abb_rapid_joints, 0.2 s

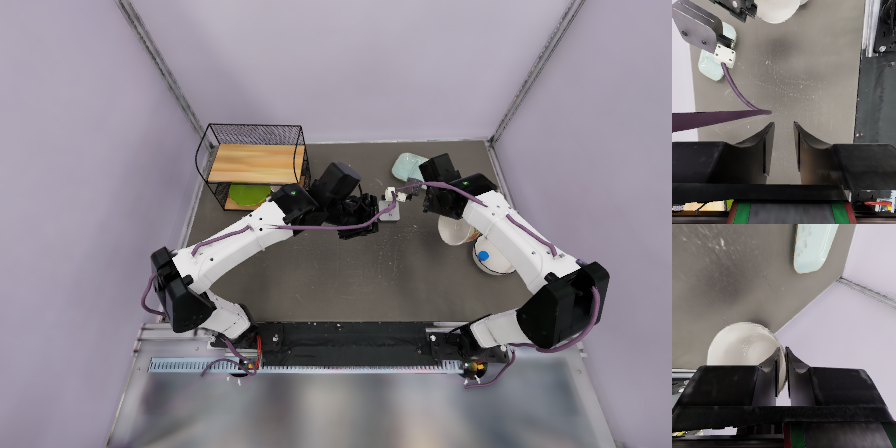R joints 25 85 76 -56 30 -50, 334 -269 195, 52 -29 -80, 77 -26 59, 10. L joints -49 87 84 -44 17 36, 242 -13 228, 21 -68 -70, -97 -7 -22, 31. Camera -104 20 854, 49 6 -87, 5 -100 -3
T_ROB_R: MoveAbsJ [24.9,85.4,75.9,-56.3,29.7,-50.4], vmax, fine, tool0;
T_ROB_R: g_MoveTo 9.6;
T_ROB_L: MoveAbsJ [-49.1,86.6,83.6,-43.7,16.8,35.7], vmax, fine, tool0;
T_ROB_L: g_MoveTo 31.1;

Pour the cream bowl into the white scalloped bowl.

T_ROB_R: MoveAbsJ [25.8,89.2,82.5,-60.6,16.1,-42.7], vmax, fine, tool0;
T_ROB_R: g_MoveTo 0.0;
